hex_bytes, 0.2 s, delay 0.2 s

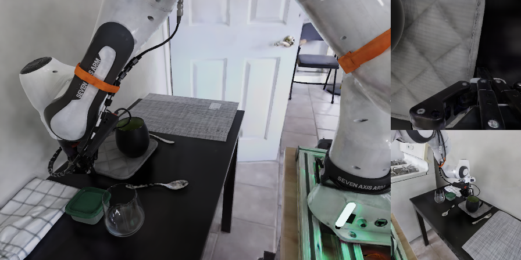R -312 498 583, 6 99 16, -28 17 -94, 1. Camera 511, -1 52 85, 100 2 0

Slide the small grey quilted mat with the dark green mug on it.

8287BA80D800800800FC1
